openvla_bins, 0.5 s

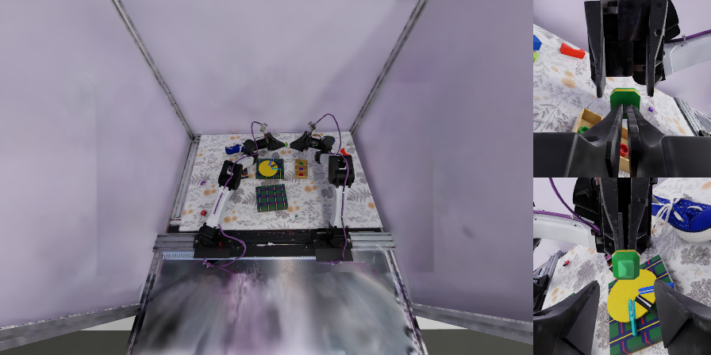R 149 -192 1015, -97 -23 1, 12 -44 89, 50. L 95 -194 1021, 95 -22 -24, -12 45 -89, 3. Camera 958, -2 -50 -86

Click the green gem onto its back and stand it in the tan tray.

128 128 128 128 128 128 151 128 128 128 128 128 128 0
